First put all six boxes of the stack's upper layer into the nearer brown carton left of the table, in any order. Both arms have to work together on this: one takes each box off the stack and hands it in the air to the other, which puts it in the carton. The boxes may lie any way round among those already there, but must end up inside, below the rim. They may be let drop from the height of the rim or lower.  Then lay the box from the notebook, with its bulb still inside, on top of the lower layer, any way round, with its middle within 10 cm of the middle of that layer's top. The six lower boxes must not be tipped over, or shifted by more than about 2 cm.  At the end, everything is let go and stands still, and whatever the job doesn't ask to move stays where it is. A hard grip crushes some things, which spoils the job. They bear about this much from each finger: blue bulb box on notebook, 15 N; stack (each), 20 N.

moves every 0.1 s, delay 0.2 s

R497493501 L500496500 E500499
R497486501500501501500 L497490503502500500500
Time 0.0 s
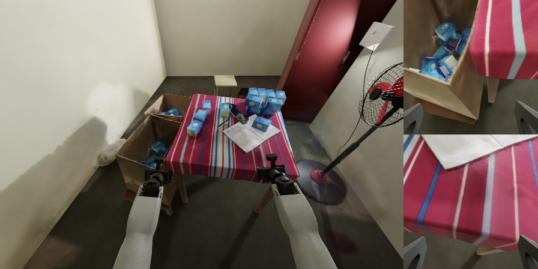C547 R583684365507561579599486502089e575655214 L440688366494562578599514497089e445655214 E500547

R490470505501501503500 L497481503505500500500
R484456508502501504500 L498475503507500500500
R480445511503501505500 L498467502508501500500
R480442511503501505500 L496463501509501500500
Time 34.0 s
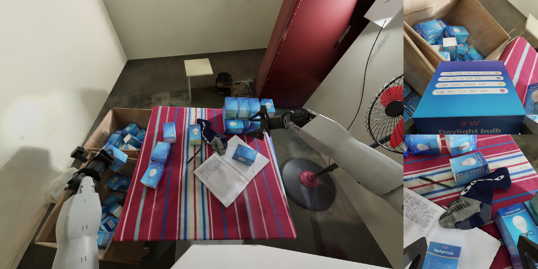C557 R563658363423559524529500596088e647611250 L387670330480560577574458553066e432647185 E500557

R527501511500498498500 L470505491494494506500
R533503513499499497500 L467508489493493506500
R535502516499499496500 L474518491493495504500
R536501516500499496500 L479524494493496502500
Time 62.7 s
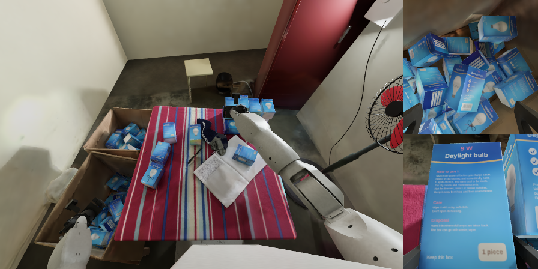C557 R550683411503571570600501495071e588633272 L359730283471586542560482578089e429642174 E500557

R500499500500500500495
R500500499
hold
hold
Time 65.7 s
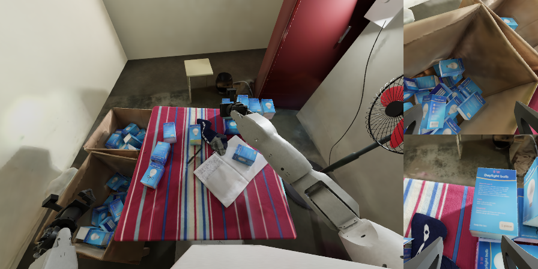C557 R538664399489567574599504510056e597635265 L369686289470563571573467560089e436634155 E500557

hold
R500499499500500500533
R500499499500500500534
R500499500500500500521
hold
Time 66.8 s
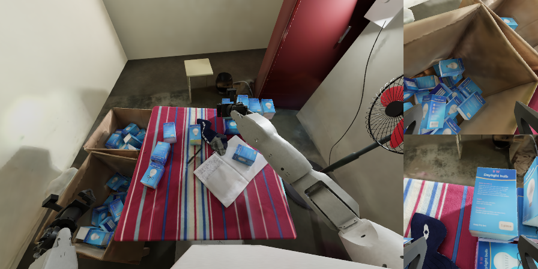C557 R538664399491567574599503510088e596636265 L369686289470563571573467560089e436634155 E500557

R512521507495510498500
R507524514497507499500
R500521518e490491515
R500511516e496490514
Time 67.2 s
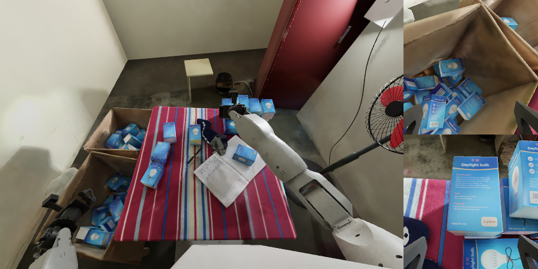C557 R544673402501571570600501498088e593636267 L369686289470563571573467560089e436634155 E500557

R502506515
R501506514
R501508513
R497506509
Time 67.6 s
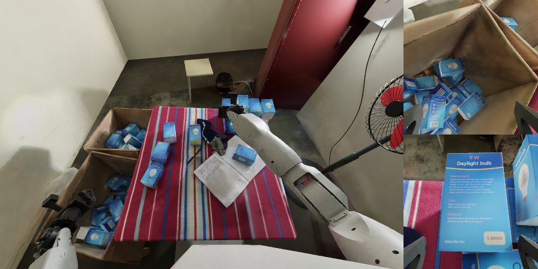C557 R545678408502571571600501497088e590634271 L369686289470563571573467560089e436634155 E500557

R497504507
R498502506
R499502506
R499502506
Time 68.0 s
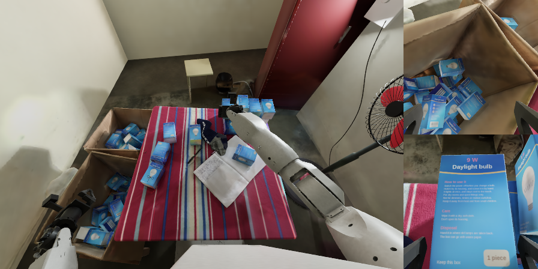C557 R544681410501571571600501497088e588632273 L369686289470563571573467560089e436634155 E500557

R499503506
R499503506
R499501504500500500495
R498498502500500500495
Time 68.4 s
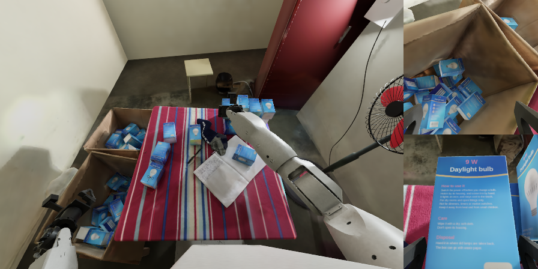C557 R545683412501571571600501497088e587631275 L369686289470563571573467560089e436634155 E500557

R498498500500500500495
R498498500500500500495
R499498500500500500495
R499499500500500500495
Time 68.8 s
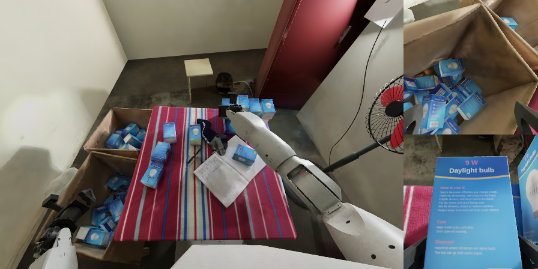C557 R544683413502571571600501497081e586631275 L369686289470563571573467560089e436634155 E500557

R499499500500500500495
R499499500500500500495
R500499500500500500495
R500499500500500500495
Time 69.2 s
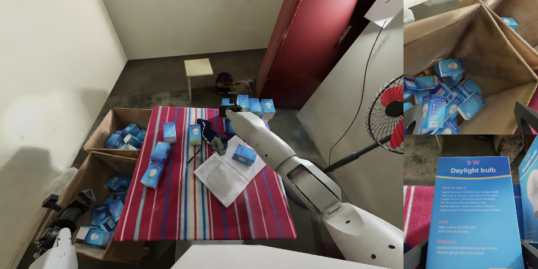C557 R544683413501571571600501497073e586631275 L369686289470563571573467560089e436634155 E500557

R500499500500500500495
R500499500500500500495
hold
hold
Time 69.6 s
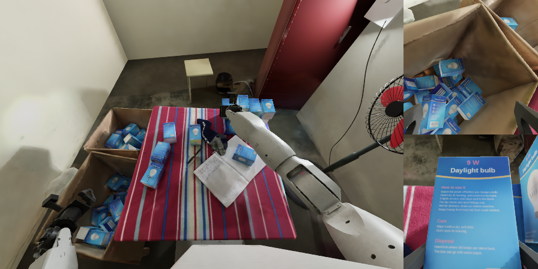C557 R544683413501571571600501497065e586631275 L369686289470563571573467560089e436634155 E500557

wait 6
R500495500500500500495 L506498502501501499500
R500492500500500500495 L511496505502502498500
R498480498500499500495 L521492509504504496500
R496471495500499500508 L531488513505505494500
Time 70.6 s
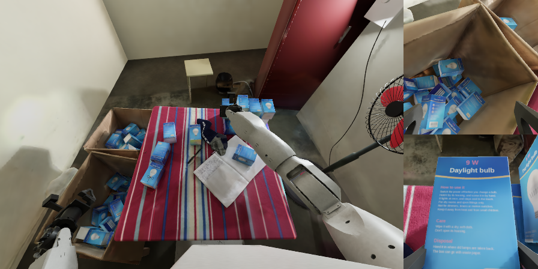C557 R543682412501571570600500497065e587631275 L370685289471563572573466559089e436634155 E500557

R498478497 L523492509503503496500e515505503
R495480493501499501500 L523493508503504496500e517506504
R492478487501498501500 L528492511505504494500
R490477485501497501500 L528488513506504494500
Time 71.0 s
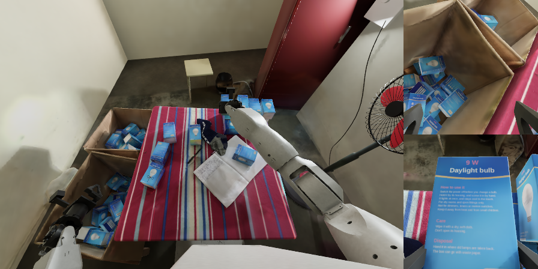C557 R542673411501570571600501498065e588632274 L380683292480561577574458553089e439635154 E500557

R487482482502494501500 L530486515506505494500
R485487478503491502500 L533487515505506494500
R488491478503491502500 L530488513505505494500
R488497476503490502500 L530487513505505494500e514505505
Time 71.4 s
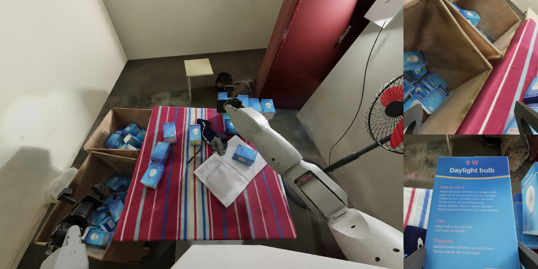C557 R535664405493568573600503507065e592633271 L391678297490556582574449544089e444636155 E500557

R484497475504489502500e528498489 L532487514506505494500e514505506
R486497477504489502500e528496492 L530488514506505494500
R488495478504489502500 L530489513505505494500
R489492479505489503500 L530487514505505494500
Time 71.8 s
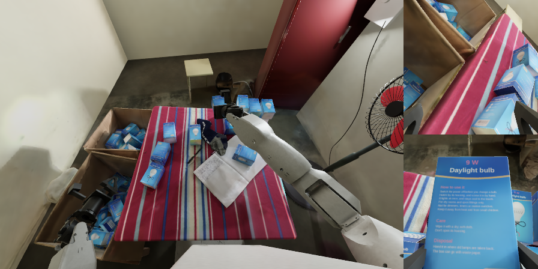C557 R527665394479565573597506523065e601634266 L404674302501550586572439534089e447638156 E500557

R488493480505490502500 L529486514505505495500
R486496478505490502500 L532487514506506494500
R483496475505488503500 L531487514506506494500
R483497475504488503500 L528488513505505494500
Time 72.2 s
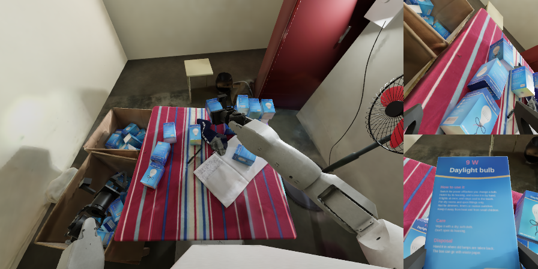C557 R522661387466558574593507537065e609633262 L415670307511544589569432525089e449639157 E500557

R487496478504490502500 L529487514505505494500
R486494477505489502500 L532485515506505494500
R485494478505489503500 L530487513505505494500
R485494478504489503500 L529486513505505494500
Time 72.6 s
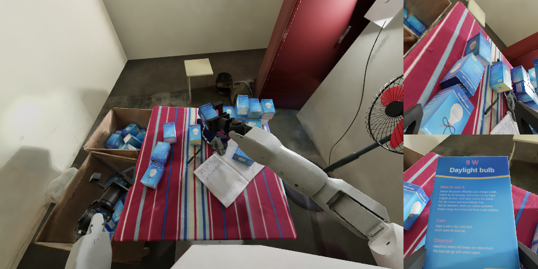C557 R513661376451553570584508553065e614632259 L427666312521536591565425515089e450640159 E500557

R484495476505488503500 L531486514506505494500
R485494478505490503500 L529486514506505494500
R485495478504490502500 L530487514505505494500
R482494476504488503500 L530486514505505494500
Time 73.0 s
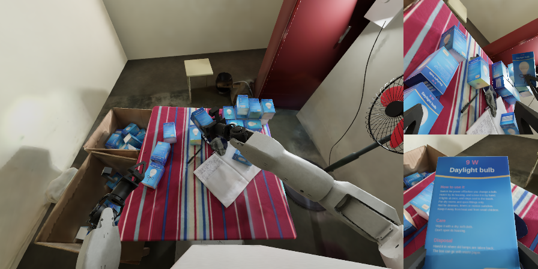C557 R506659367438546564574507567065e618631257 L440661316531528591559419504089e452642162 E500557

R484493478505489503500e504500495 L527487513506505494500
R485494479505489502500e503500495 L530487514506505494500
R483494478505489503500 L529489514505505494500
R484494478504490503500 L527487513505504494500e501504511
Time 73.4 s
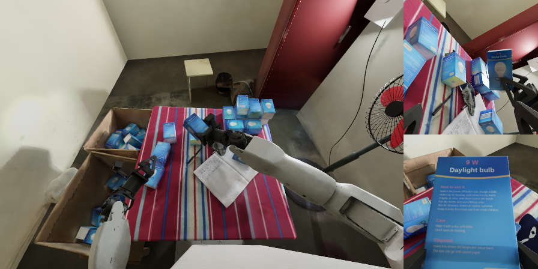C557 R499657358427540556562505578065e620631256 L451657321540518590552415494089e454644166 E500557

R492497487502494502500 L515491508503502496500
R493496490502495502500 L511493506502502498500
R493495490503494501500 L513494507502502498500
R492495489503494501500 L514493508503502497500
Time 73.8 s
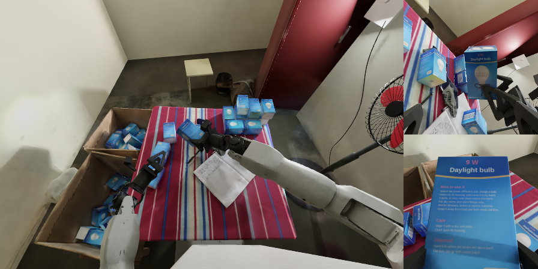C557 R493657351420536548553504585065e621631255 L460654324544512589546412489089e455646169 E500557

R492495490502495501500 L513493507503502497500
R494496493502496502500 L509495505502502498500
R495496494502497501500 L507495504
R496497495502497501500 L507496504501501499500
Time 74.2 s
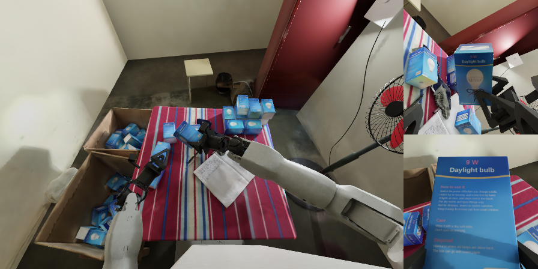C557 R490656346416533543547502588065e621630256 L464652326547507588543411484089e455646171 E500557

R496497495501497501500 L507496504501501498500
R496496495501497501500 L507496504502501498500
R497497496501498501500 L507495503
R498496498 L504497502
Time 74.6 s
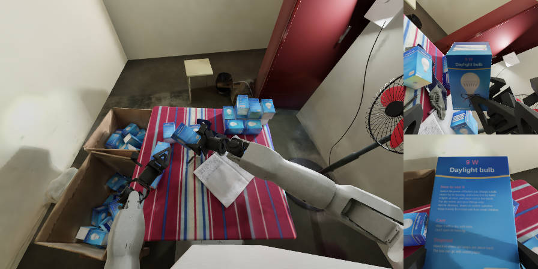C557 R488656344414532541543502590065e621630256 L467651327549505587541411482089e455647172 E500557

R499497499 L502498502
R499497499 L500498501
R499498499 L500498501
R500498499 L500498501
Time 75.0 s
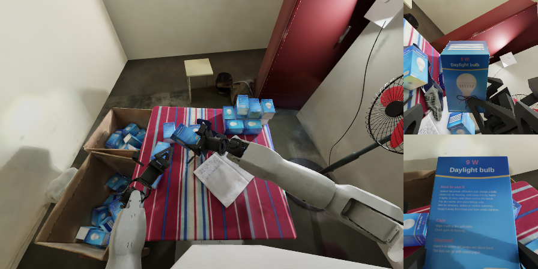C557 R488655344414531540542501591065e621630256 L468650328549504587541411481089e456647173 E500557

hold
L501498501
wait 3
L503500507
L507501514500501500500
L512501525
L513501529
L511500525
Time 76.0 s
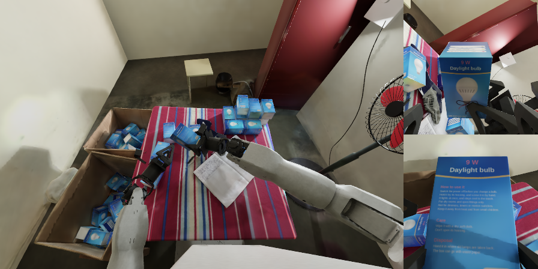C557 R488655344414531540542501591065e621630256 L471651333550504587540410481089e457649177 E500557

L509499520
L507500516
L507501514
L506500512
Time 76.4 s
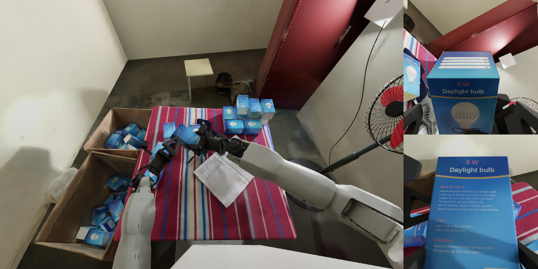C557 R488655344414531540542501591065e621630256 L475651341550504587540410481089e459652185 E500557

L504499510e496501509
L502500506e494500505
L502501504
L501500505
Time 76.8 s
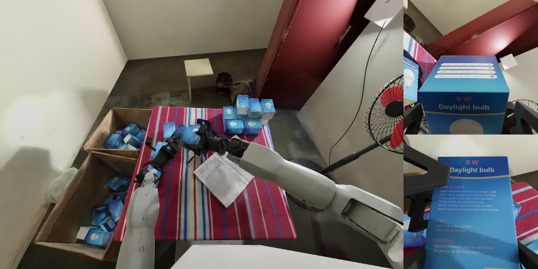C557 R488655344414531540542501591065e621630256 L478651345550503587539410481089e459652189 E500557

L502500507
L504499508
L502500505
L500500502500500500495
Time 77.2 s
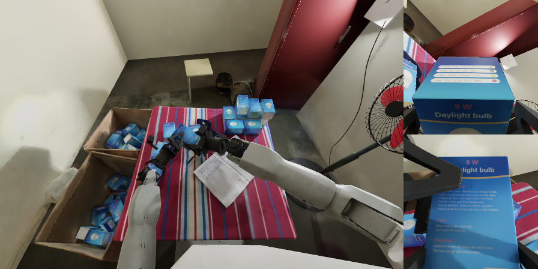C557 R488655344414531540542501591065e621630256 L479651347550503587540410481089e459653191 E500557

L499500500500500500495
L499500500500500500495
L499500500500500501495
L500500500500500501495
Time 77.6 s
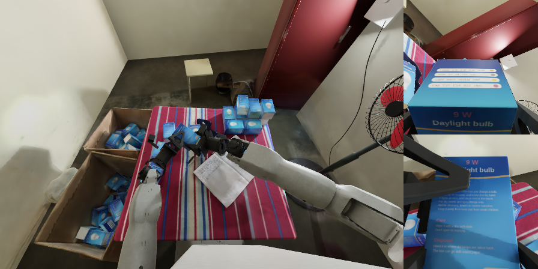C557 R488655344414531540542501591065e621630256 L479651348550503587540410481084e460653192 E500557

L500499500500501500495
L500499500500501500495
L500499500500500500495
L500499500500500500495
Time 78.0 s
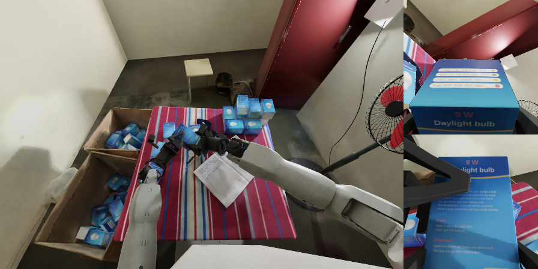C557 R488655344414531540542501591065e621630256 L479652348549504587540410481075e459653192 E500557

L501499500500500500495
L500498500500500500495
L500498500500500500495
L500498500
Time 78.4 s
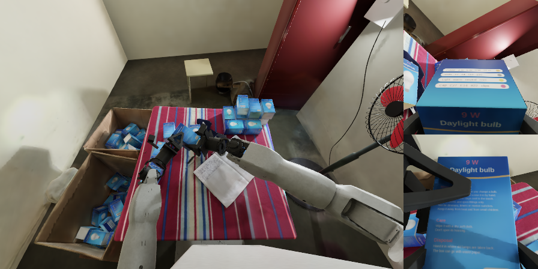C557 R488655344414531540542501591065e621630256 L478653348549505587541410482068e459653192 E500557

L500498500
L501497500
L500498500
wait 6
R500499500500500500524 L500499500500500500495
R499499500500500500524 L500499500500500500495
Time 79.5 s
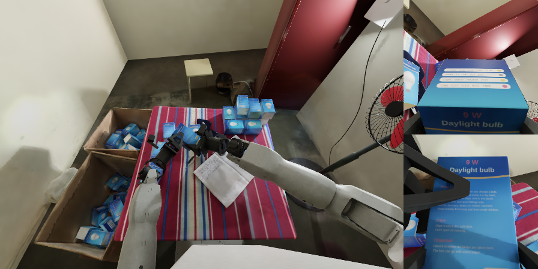C557 R488655344414531540542501591065e621630256 L478653348549505587541411482067e459653192 E500557

R500499500500500500515 L500500500500500500495
L500501500499500500508
hold
hold
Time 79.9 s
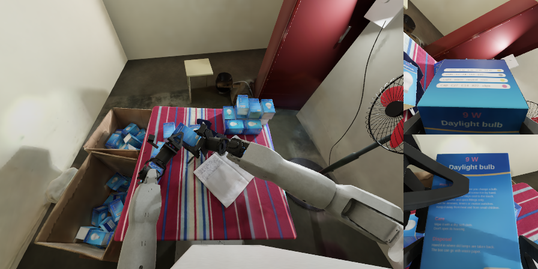C557 R488655344414531540542501591087e621630256 L479652348549504587540410481066e459653192 E500557

hold
R503498499 L495500502
R506497498 L491500504
R514495494 L482499508
R521493492 L472499511
R528493492500501499500 L464501506499498503500
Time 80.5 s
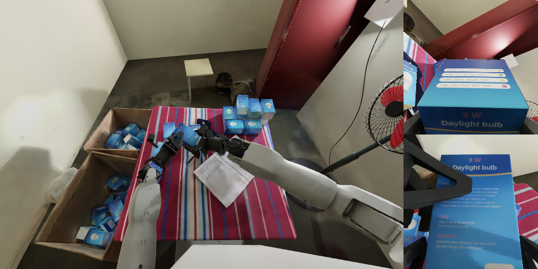C557 R489654342413531540542500591087e624629255 L477652349550504587540410481066e458653193 E500557

R531494495499502499500 L463502499497496505500
R524496497 L474502496497497503500
R522499502498504499500 L476503491496497504500
R523499505498506499500 L472507485494496506500
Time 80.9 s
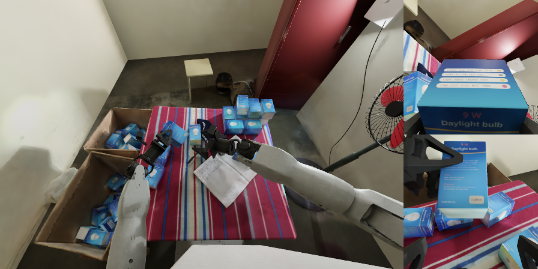C557 R500651340414532541543500590087e631626251 L462652352545508589544412485066e453653195 E500557

R525498505498506499500 L467509482494494507500
R528501508497507498500 L464508481494493507500
R530502512497509497500e509497487 L467508481493494507500
R529502512497509498500e507499487 L468507481494495507500e485493482
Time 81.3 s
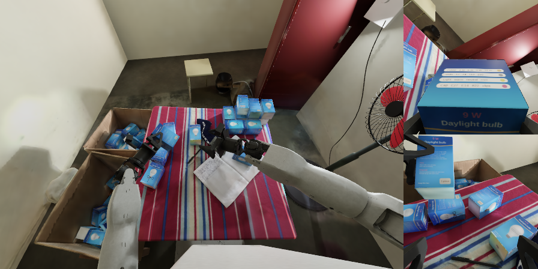C557 R509651343419534547551503586087e636624247 L451654347538518591552415495066e450652191 E500557

R516502504497505499500 L479505488496497505500e485494487
R515504503497504499500 L478506487496496505500
R522501509497507499500 L471506485495494506500
R527501512497509498500 L465505483494494507500
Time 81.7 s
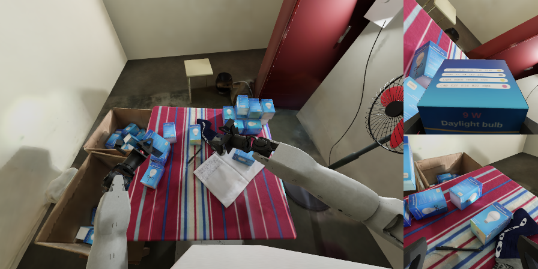C557 R517652347424538553559504581087e639623244 L441658341531528591559420504066e446650185 E500557

R520501509498506498500 L479505487496497504500
R518501507498505499500 L480506487496496504500
R522500509497506499500 L473506485495495506500e485492486
R527503511496508498500 L466507482493494508500e482490484
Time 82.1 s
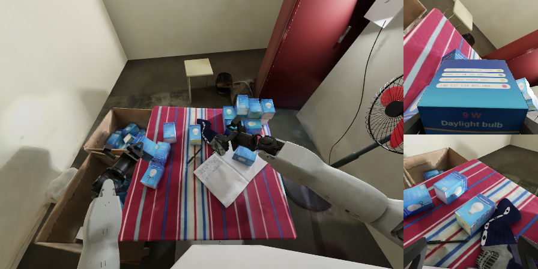C557 R526652351430541559566505575087e641621242 L430659337523534591563423513066e443649181 E500557

R520501508498506498500 L475505486495496505500
R519500508498506499500e502500494 L477503488496496505500
R522501510497507499500 L475505485495495506500
R526504510496508498500 L468507482494494507500
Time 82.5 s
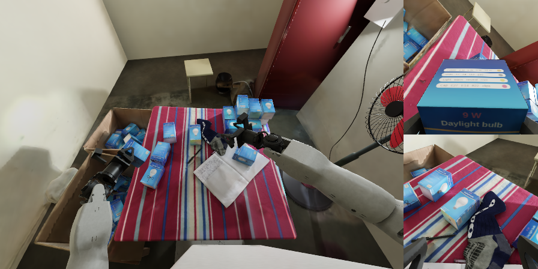C557 R535652355437544564573506568087e643620241 L419662332513543590568431523066e439646178 E500557

R517502506498505499500 L477505486496496505500e488492490
R519501509498505499500 L478506487495496505500e487492490
R524502511497507498500 L473506485494496506500
R528502513497509498500 L467506483494494507500
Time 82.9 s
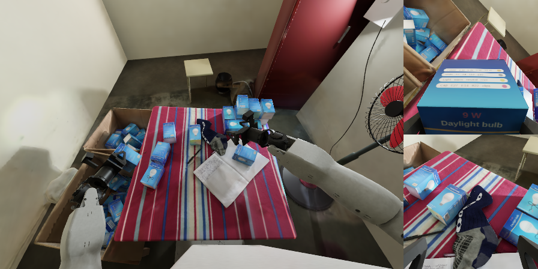C557 R542652358443548567578508562087e644620239 L409664327504549587571437532066e437645175 E500557

R519501508498506499500 L477504487496496505500
R518502507498505499500 L479505487496496505500
R522502509497507498500 L472506485494495506500
R528503512496509498500e499502496 L465508481493494507500e487491492
